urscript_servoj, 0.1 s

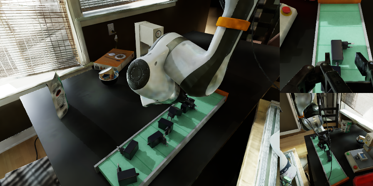R joints 6 19 17 -142 -55 117 -14, 373 3 128, -6 -74 -67, -99 11 -3, 47. Camera 191 502 535, 51 -63 -59, -80 -60 -4
servoj([0.1033, 0.3280, 0.2926, -2.4697, -0.9526, 2.0361, -0.2450])
rq_move(118)

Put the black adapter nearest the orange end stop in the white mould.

servoj([0.1152, 0.3576, 0.2970, -2.4309, -0.9136, 2.0270, -0.2817])
rq_move(119)
